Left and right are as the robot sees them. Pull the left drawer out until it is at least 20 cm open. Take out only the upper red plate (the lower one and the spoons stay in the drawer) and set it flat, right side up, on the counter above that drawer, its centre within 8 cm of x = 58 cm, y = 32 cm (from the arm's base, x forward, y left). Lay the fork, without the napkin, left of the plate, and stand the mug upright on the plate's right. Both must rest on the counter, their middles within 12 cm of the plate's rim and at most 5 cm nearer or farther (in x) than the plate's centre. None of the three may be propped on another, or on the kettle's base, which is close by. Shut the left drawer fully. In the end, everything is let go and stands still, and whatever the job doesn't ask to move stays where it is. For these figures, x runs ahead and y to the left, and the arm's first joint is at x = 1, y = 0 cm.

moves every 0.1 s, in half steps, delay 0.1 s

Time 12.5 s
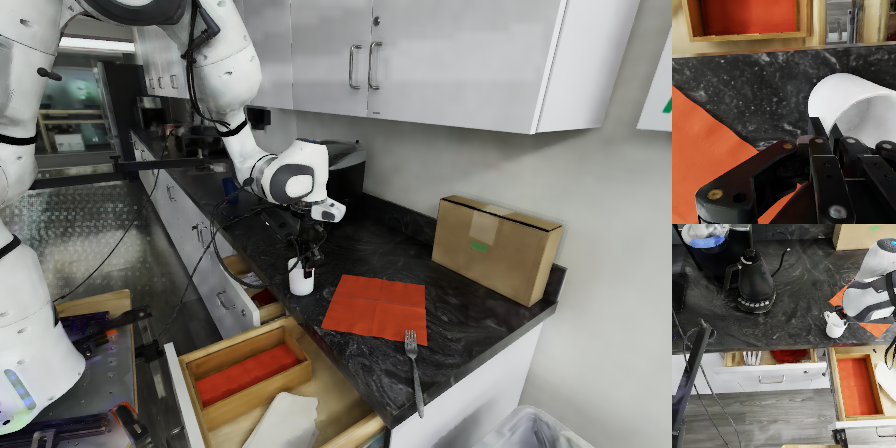C522 R482613441496600504449495586007e428466377

R511500510499494498532
R508500507500496500523
R505502502500498500514
R502502499
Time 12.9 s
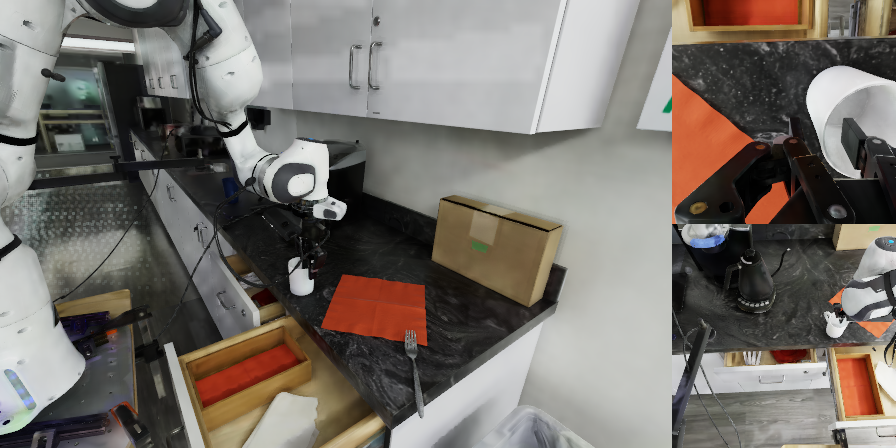C522 R483612442498600504447495585040e428467377

hold
hold
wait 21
R499472498
R499450498
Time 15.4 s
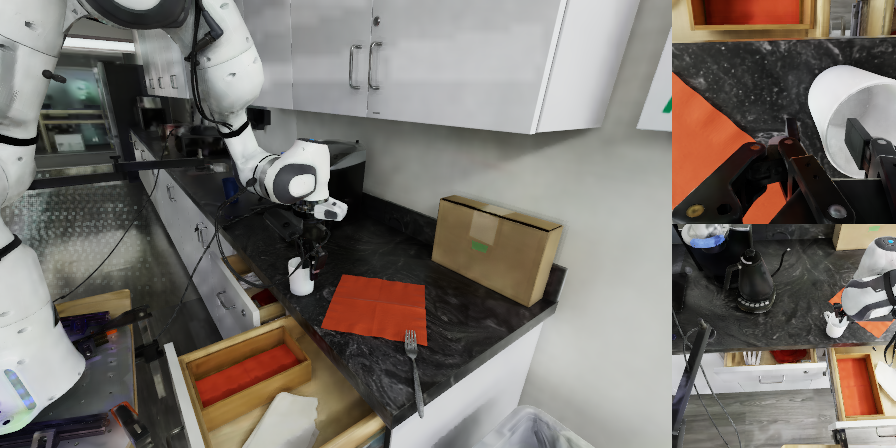C522 R484612442497600503447496584040e427466377

R512418483500496500540
R522396467502490499540
R538418444504484498540
R548450428504478498535
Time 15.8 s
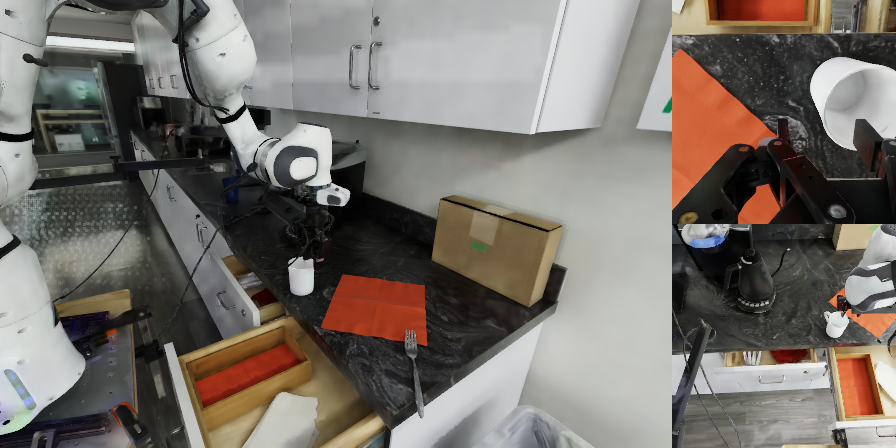C522 R487600439499600502443498582061e424462374

R550484419504476498526
R533506438504480500516
R533512440504480500508
R539510442506476499500
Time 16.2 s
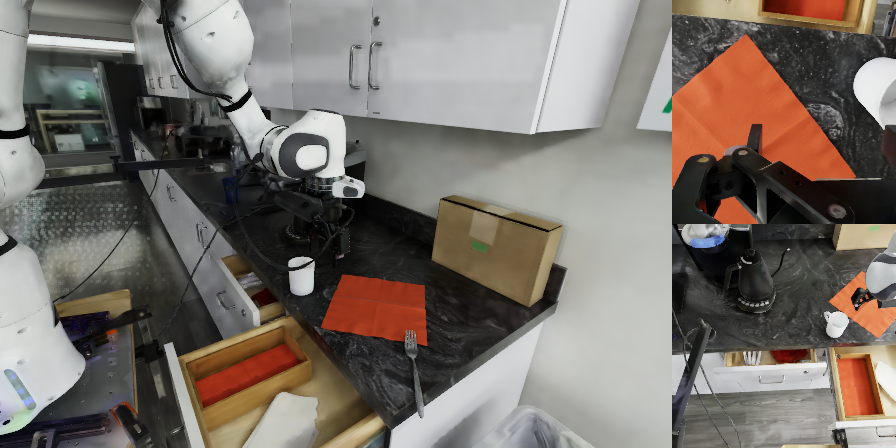C522 R495597428500600502435499576087e422459369

R550508437507474497500
R542508449507480497500
R547508449507480497500
R551510449509476496500
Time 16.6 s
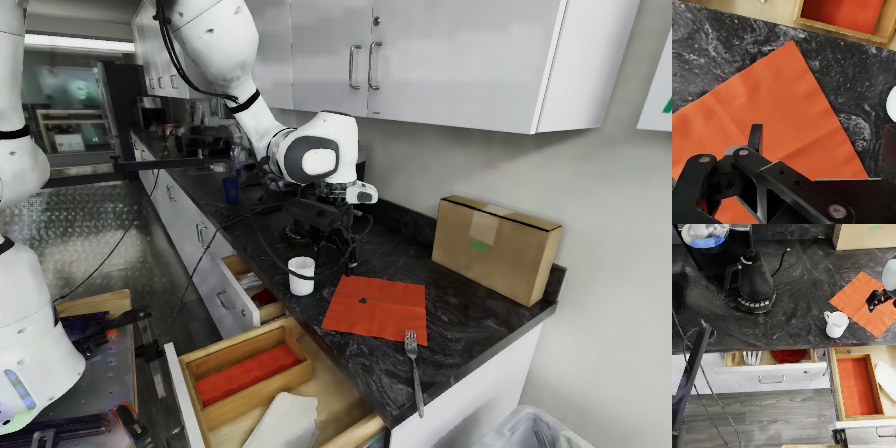C522 R501597418501600501427499568087e423459365

R559510443509474496500
R553510457509480496500
R559514456509480496500
R563518455511476495500
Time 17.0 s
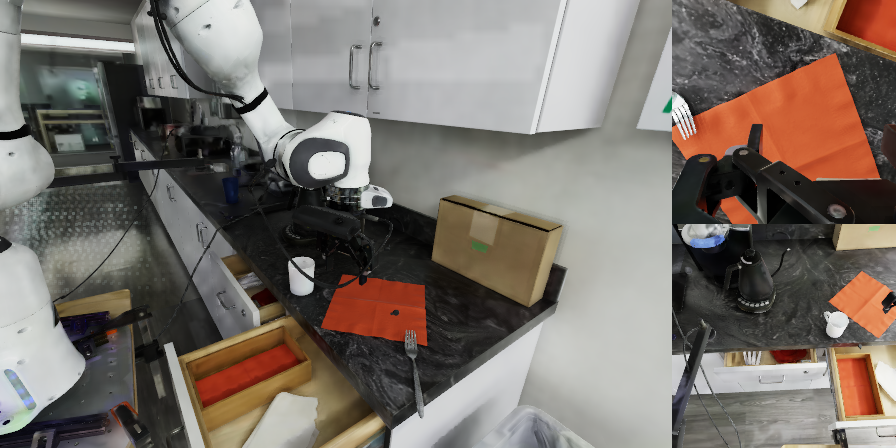C522 R507596408502600502420500560087e425459361

R569520449512474497500
R561520460512480497500
R563522459512480497500
R564522458512478497500
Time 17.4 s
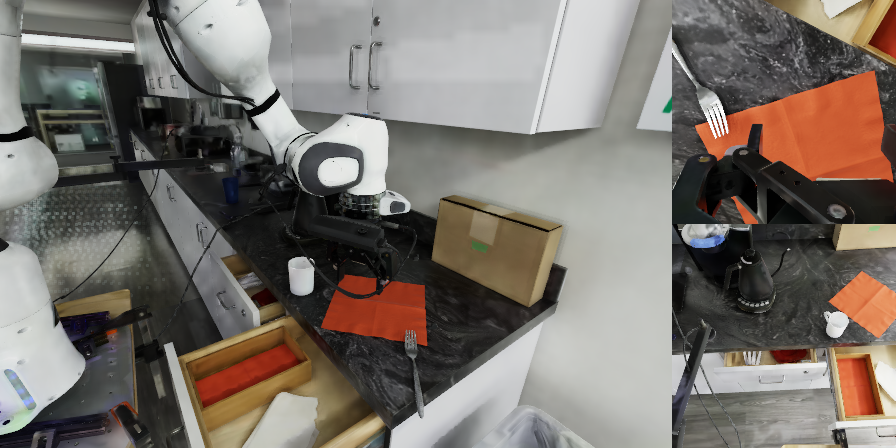C522 R515597398503600503413501550087e427461358

R570520451512474497500
R560520463513480498500
R562520457513480498500
R563522455513478498500
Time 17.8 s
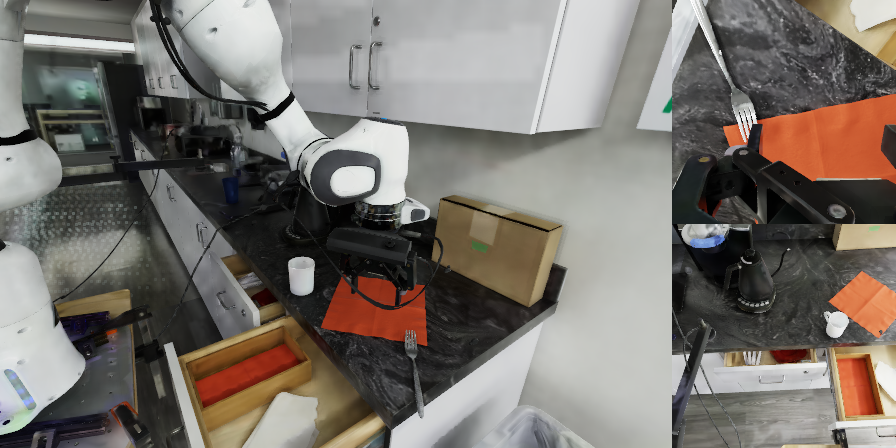C522 R523598389504600505408501540087e431463353

R568522448511474499500
R558520459512480501500
R559522461512480501500
R554522465512480501500
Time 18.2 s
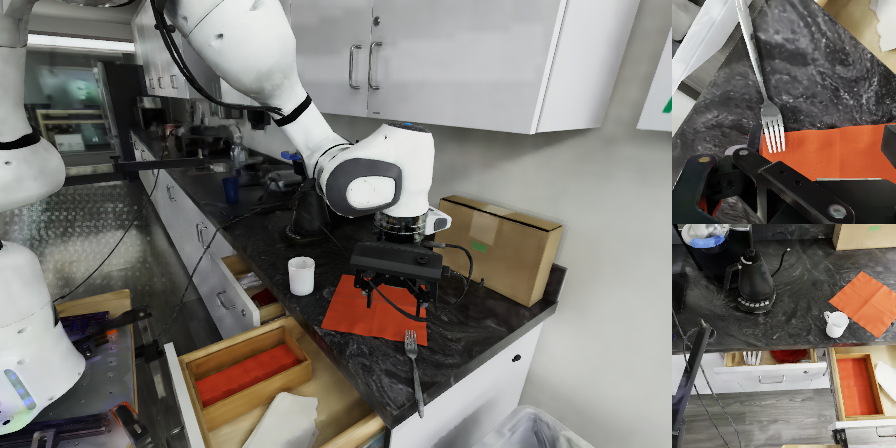C522 R530598380503600507405501530087e434466349

R553520468512482501500
R550520470511484499500
R544520477511486499500
R534518488511490499500
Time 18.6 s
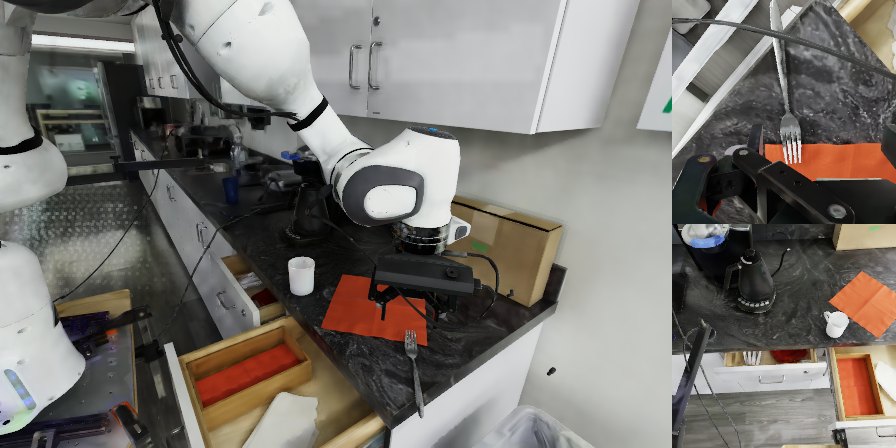C522 R535599374503600509402501522087e437469345

R530518493509492500500
R528516493509492500500
R525516492509492500500
R526516490509494500500
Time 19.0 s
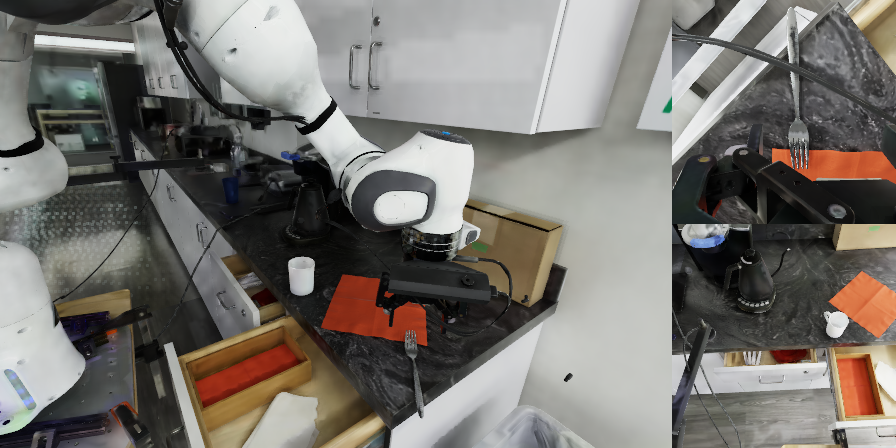C522 R538600372502600510402500518087e439471344

R526516490509494500500
R526516490509494500500
R523516493509494500500
R519516498508496498500
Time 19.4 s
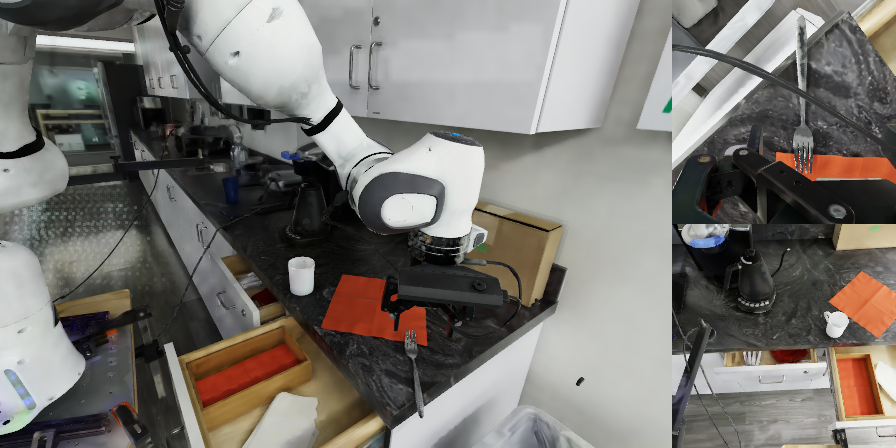C522 R540600369502599510401500515087e439472343

R516516501508498498500
R513516505508498498500
R513514505508500498500
R513514505508500498500
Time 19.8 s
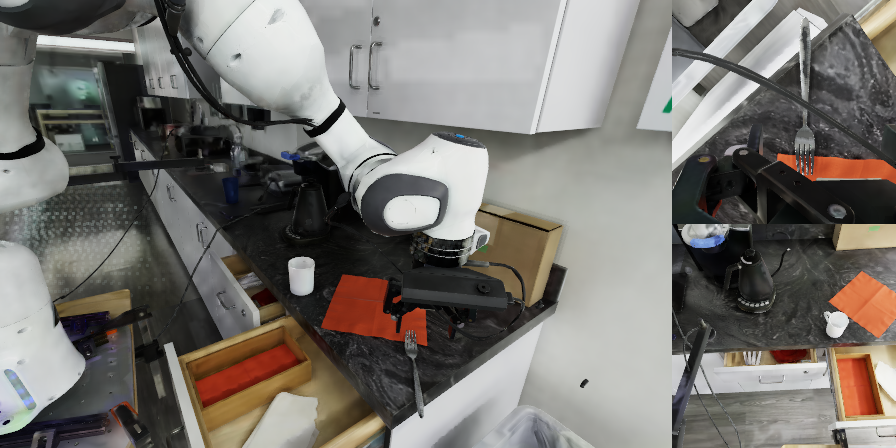C522 R540600369501599511401500514087e440473342

R512514503506500499500
R511510504
R509506505
R506502504
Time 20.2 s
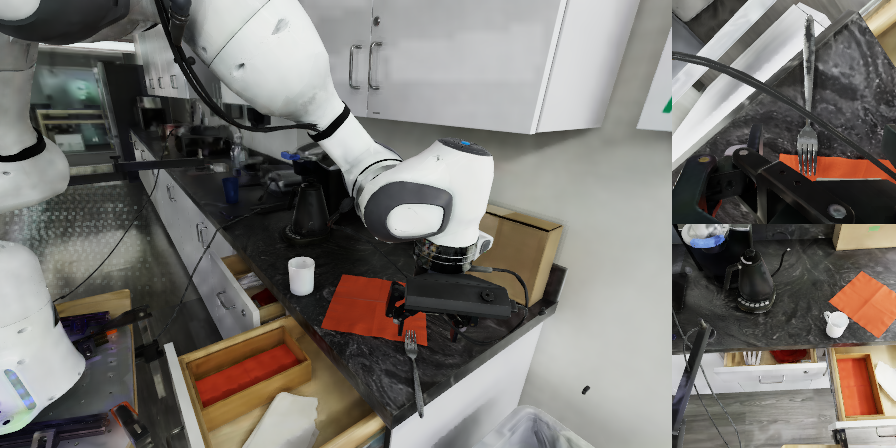C522 R541602369501599513401499514087e441475341

R504498503
hold
hold
hold
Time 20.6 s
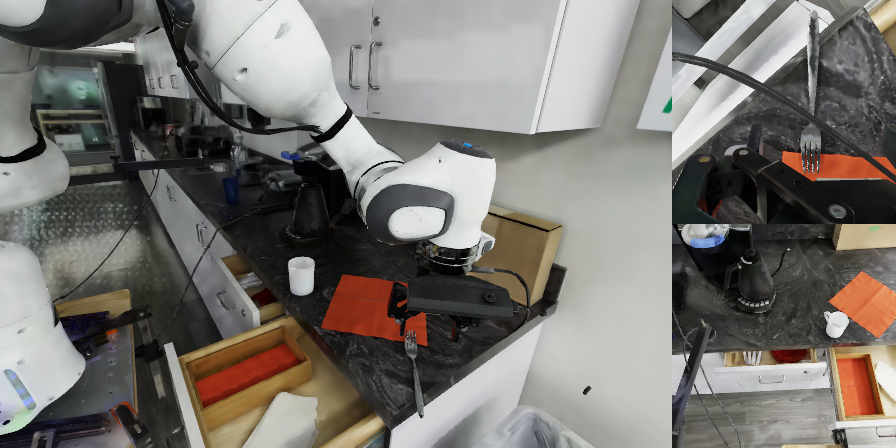C522 R542602370502599514401500514087e442475340

hold
R497498499
R497498499
R497498499
R497498499
R497498499
R497498499
R497498499
R497498499
R497498499
R497498499
R497498499
R495518504500498500492
R494540512500498500492
R493568519500496500495
R495588522500494500500
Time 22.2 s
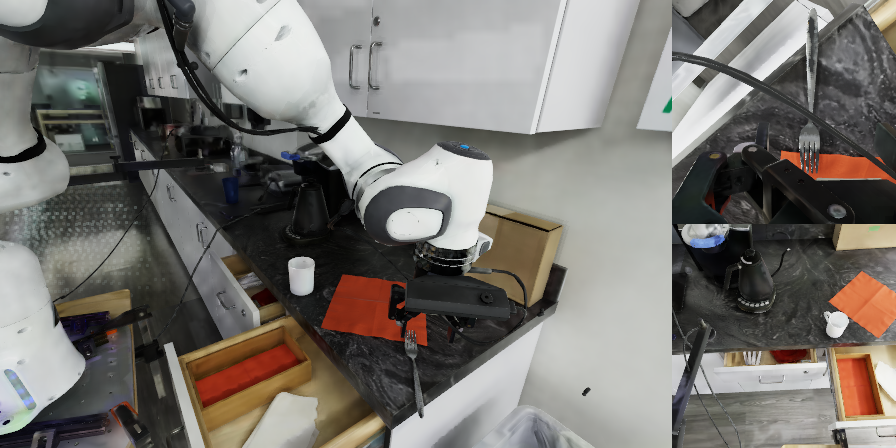C522 R541604371502599514401500513079e443476341

R500594522500494500500
R504590518497494499500
R509576509497494499500
R513564505
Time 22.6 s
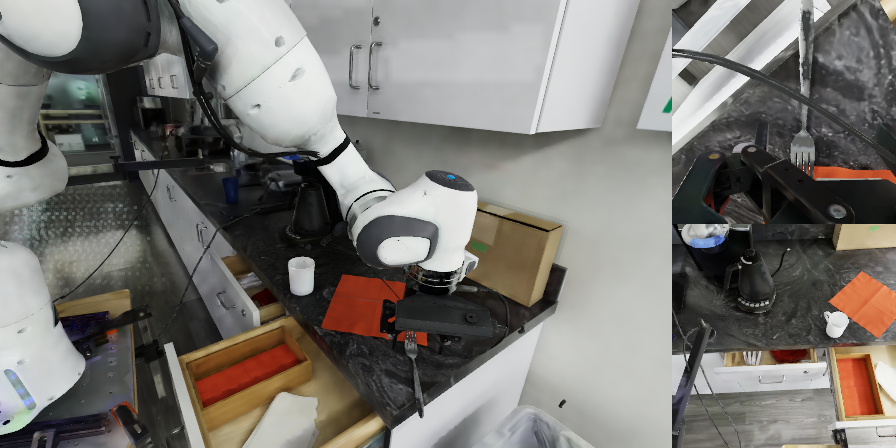C522 R538616375501599515401499512079e446481342

R518552500
R520542499
R520538499
R520536499
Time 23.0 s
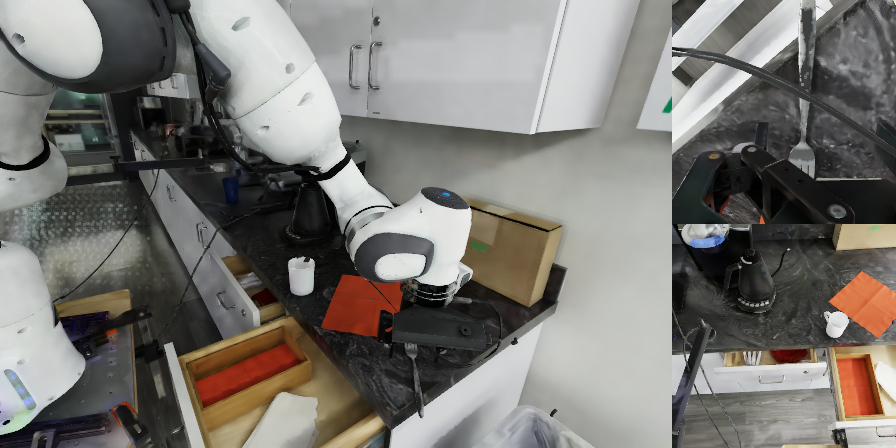C522 R538620376501599515401499511079e448484342

R520536499
R517538499
R517538499
R517534499
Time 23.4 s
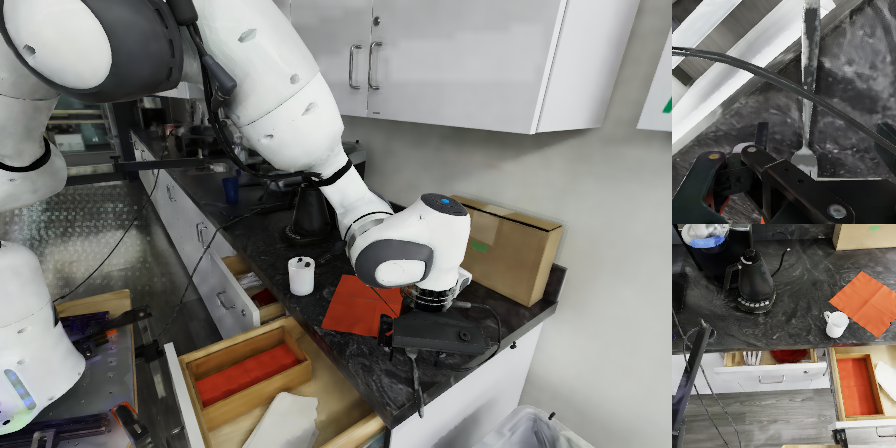C522 R538623376501599515401499511079e449485343

R516528497
R518522496
R518520496496498497460
R516518497496498497460
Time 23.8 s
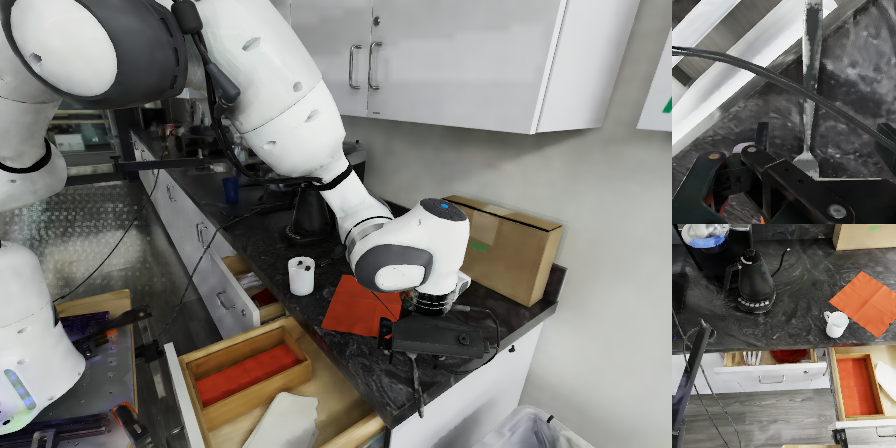C522 R539624376501599515401499511076e450487343

R516520497496498497460
R513518498497500499460
R511514499498502501460
R506508499498502501460
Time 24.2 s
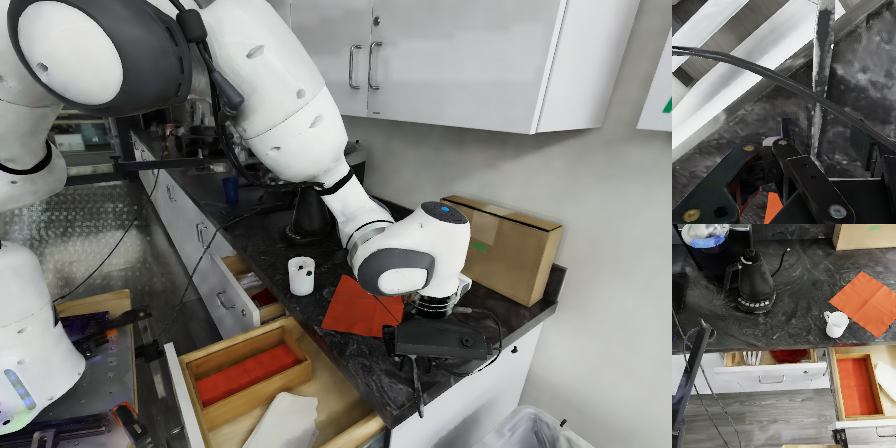C522 R540626376501599514400500509037e451488343

R503500501498502501462
R500496500498502501472
R496498500499502503481
R495498498501502502491
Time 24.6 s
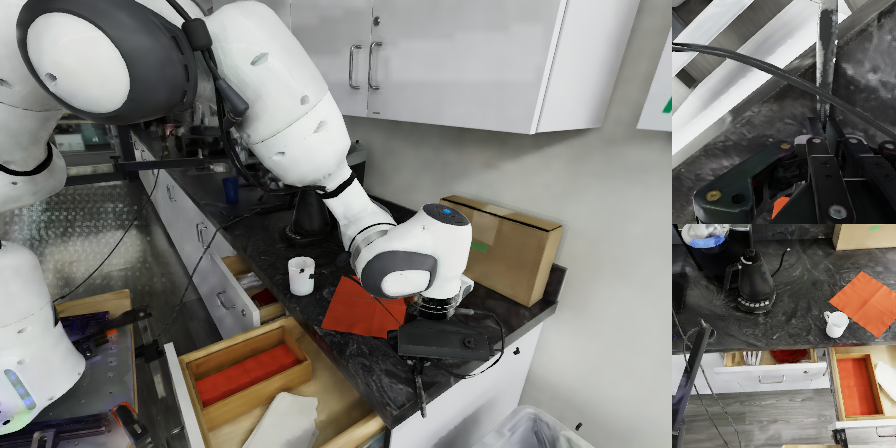C522 R541627376502599514400501510007e451489343

R495498498501500502493
R495498498501500502493
R495498498501500502493
R495498498
R495498498
R495498498
R495498498
R495498498
R496498500
R496498500
R496498502
R496498502
R497498504
R497498504
R497498504
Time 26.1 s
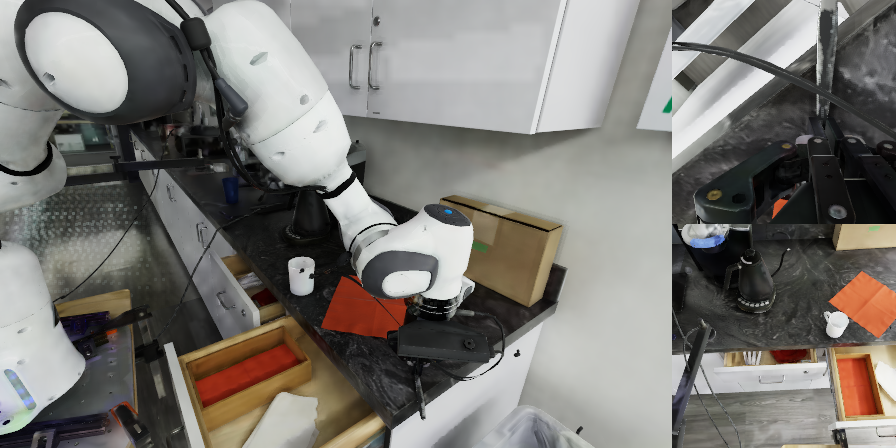C522 R541627376501599514401500510007e451489343

R497498504
R497498504
R497498504
hold
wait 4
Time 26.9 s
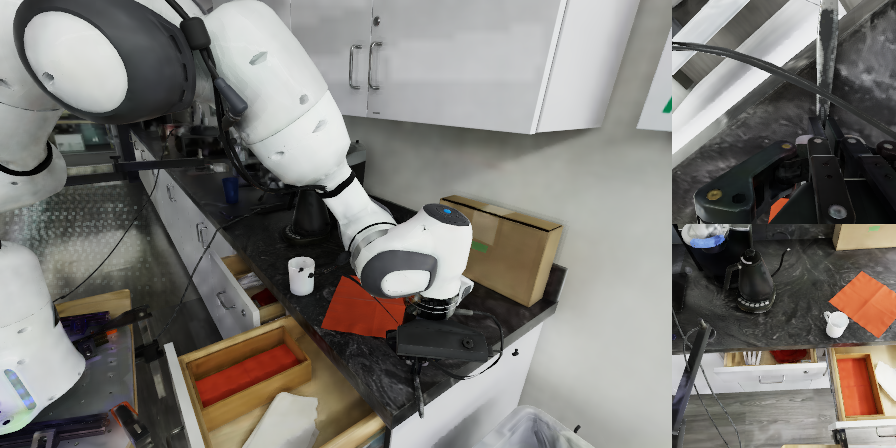C522 R540626376501599514401499510007e451488343

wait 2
R500474504
R495448509
R482438531
R463438548
R448444563498502501493
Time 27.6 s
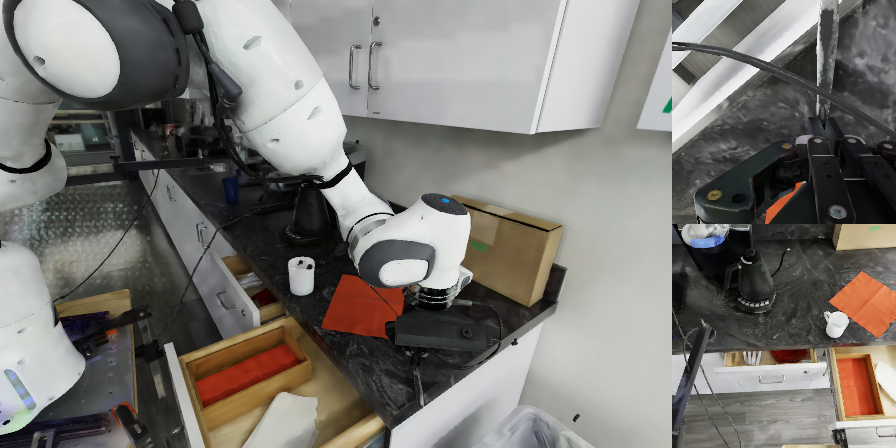C522 R539620380502599515400500509007e449485343

R456464547
R457470549496506500493
R457474554496508500493
R454472566496508497493
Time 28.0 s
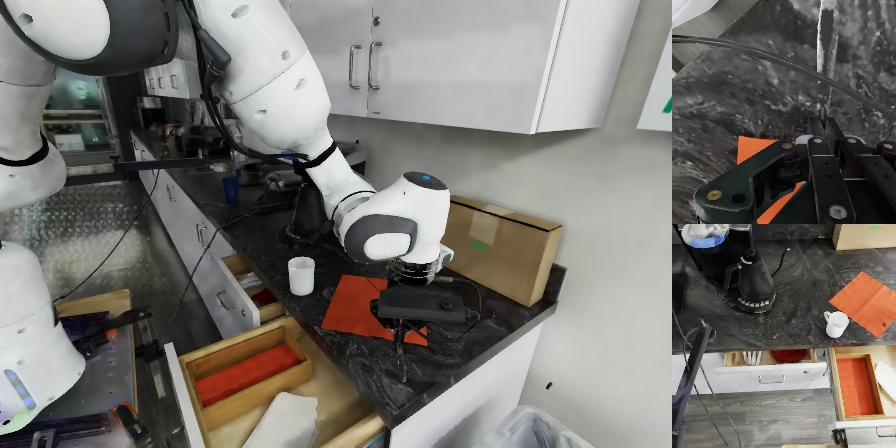C522 R531616388500599515400499509007e445479347

R466476554496508497493
R464474559498508496493
R462472560498508496493
R458468569498508496493
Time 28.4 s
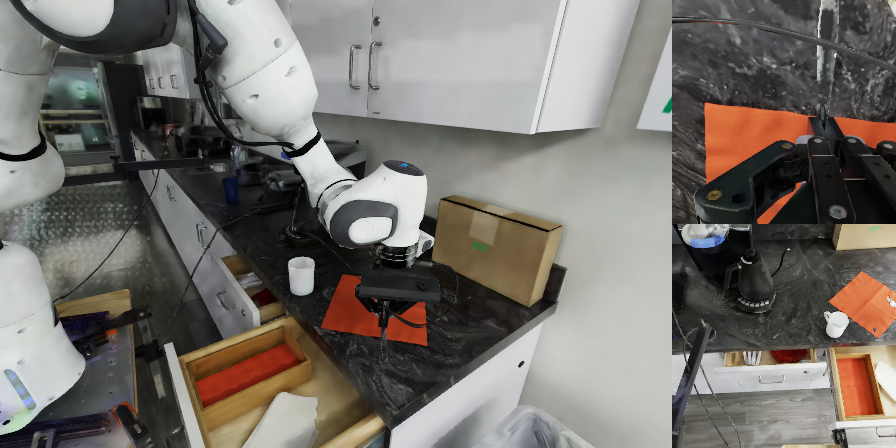C522 R525613397500599515400498509007e442475351

R469474555498508496493
R468472558498508496493
R465470561498508496493
R460468570498508496493
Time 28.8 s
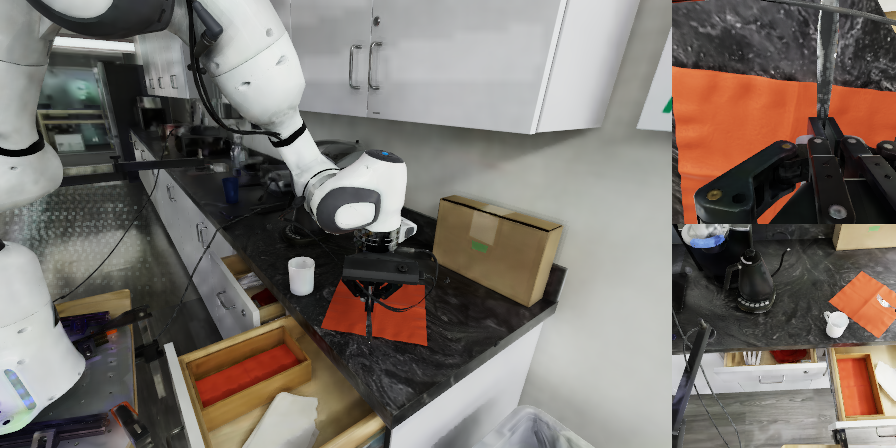C522 R518610406500599514401498510007e439471354

R469472557498508496493
R469470561498508496493
R466470563500508496493
R461468572500508496493
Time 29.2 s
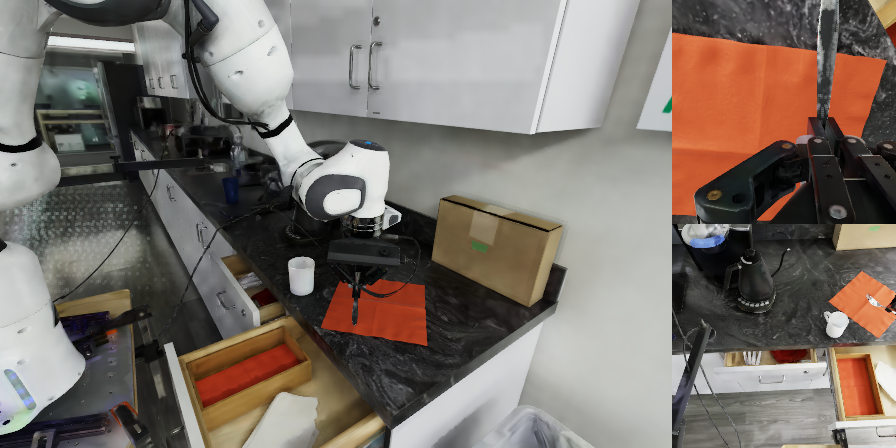C522 R511607415499599514401498511007e436468358

R470472558500508496493
R469470561498508496493
R467470566500508496493
R462468574500510496493
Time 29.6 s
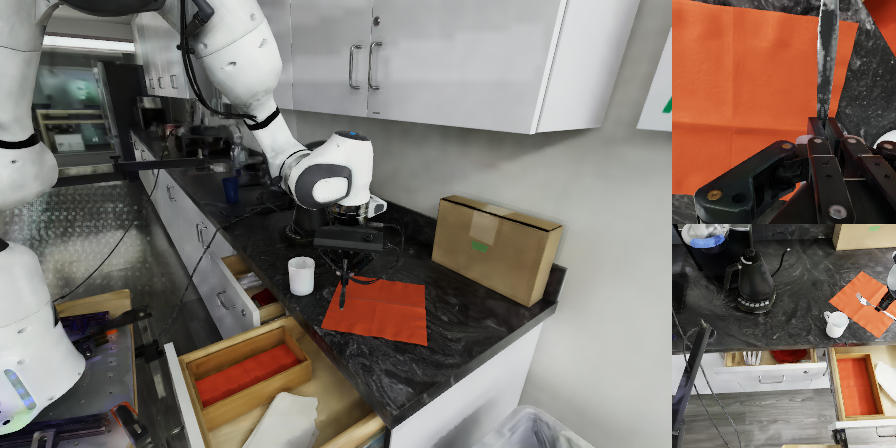C522 R505604424500599514401498512007e432465362

R471472560500508496493
R468472564500508496493
R467472566500508496493
R461472576500508496493
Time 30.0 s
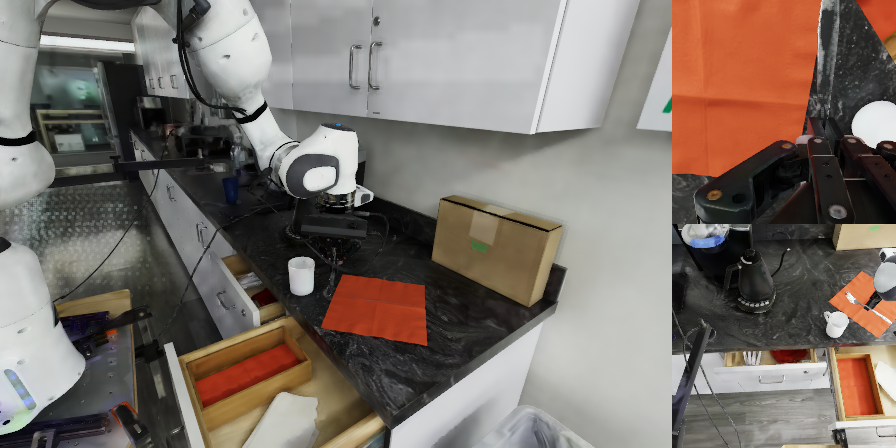C522 R498601433500599514401498513007e429464365

R471476565500508496493
R468476568500508496493
R466478569500508496493
R462478578500508496493
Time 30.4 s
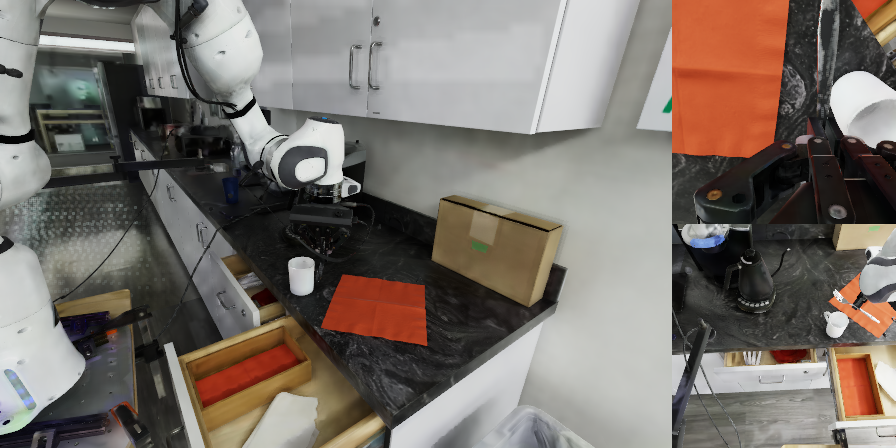C522 R491599442500599514401498514007e426462369

R470480563500508496493
R467484566500508496493
R466488569500508496493
R461492576500506496493
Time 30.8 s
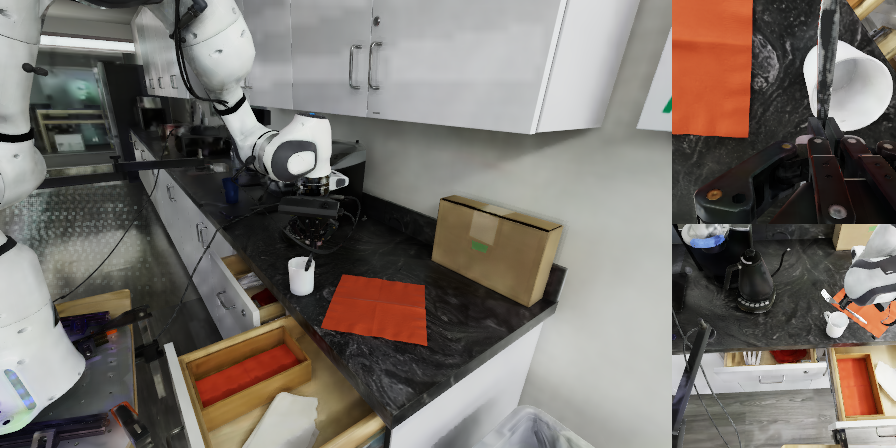C522 R484598451500599514401498516007e424462373

R473492564499506494493
R471496565499506494493
R467502565499506494493
R461506572499506494493
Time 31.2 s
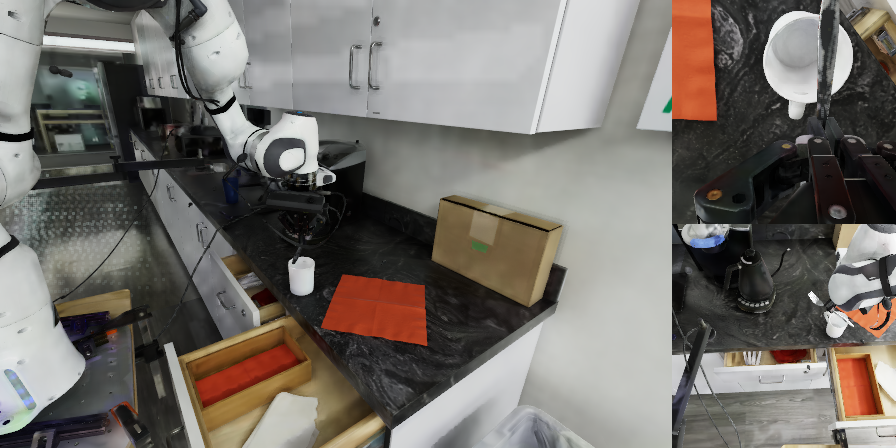C522 R476598460499599514401497517007e422462376

R475506559499506494493
R470514558499506494493
R467522560501506493493
R457530567501506493493
